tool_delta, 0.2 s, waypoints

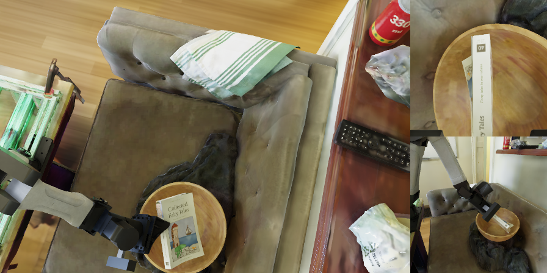R -122 1027 13, 64 73 -23, -74 67 5, 21. Camera 1023, 0 97 26, 100 0 0

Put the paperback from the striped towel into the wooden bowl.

R497517506498498500479
